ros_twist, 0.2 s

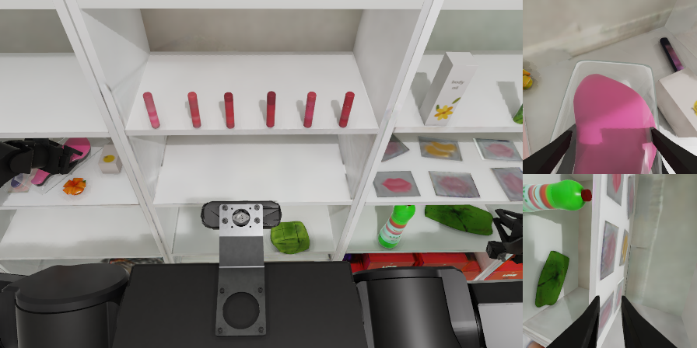R 283 -556 60, 91 19 -38, 37 8 92, 21. L 497 453 44, 70 -32 -64, -41 -91 0, 63. Camera -144 -15 715, 65 -2 -76, -2 -100 1

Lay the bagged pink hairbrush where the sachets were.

right_twist: {linear: {x: 0.000, y: 0.000, z: 0.000}, angular: {x: 0.00, y: 0.00, z: 0.00}}
right_gripper: {position: 0.022}
left_twist: {linear: {x: -0.003, y: 0.003, z: 0.000}, angular: {x: -0.02, y: 0.00, z: -0.01}}
left_gripper: {position: 0.046}
